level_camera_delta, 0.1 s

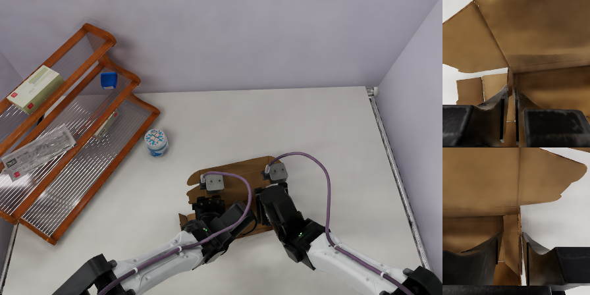R 133 868 280, -16 66 73, 98 0 21, 35. L -26 877 251, -13 69 71, 99 5 13, 10. Camera 918, 1 89 46, 100 -1 0

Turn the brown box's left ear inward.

R500500500500500500501 L498492495496497495493
